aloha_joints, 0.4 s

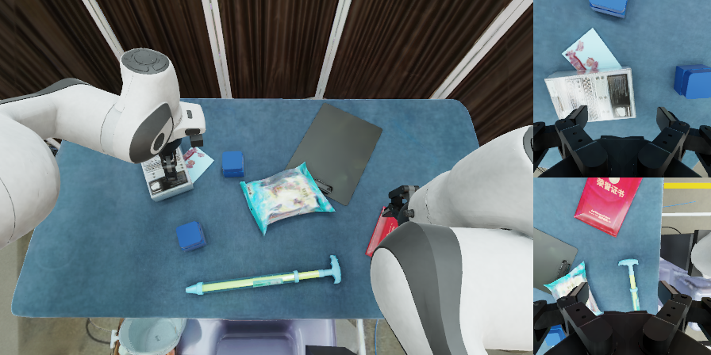R joints 1 -41 0 -154 0 113 44, 328 -248 314, -1 0 -100, -100 -2 1, 85. L joints 1 11 -7 -126 14 130 13, 527 231 166, -8 17 -98, -95 -30 2, 85. Camera 223 -23 831, 38 1 -92, 5 -100 1
[0.026, 0.185, -0.120, -2.196, 0.237, 2.272, 0.225, 1.00, 0.015, -0.714, -0.009, -2.688, -0.004, 1.970, 0.772, 1.00]

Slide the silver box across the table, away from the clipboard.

[-0.028, 0.447, -0.095, -1.934, 0.318, 2.224, 0.065, 1.00, 0.015, -0.714, -0.009, -2.688, -0.004, 1.970, 0.772, 1.00]
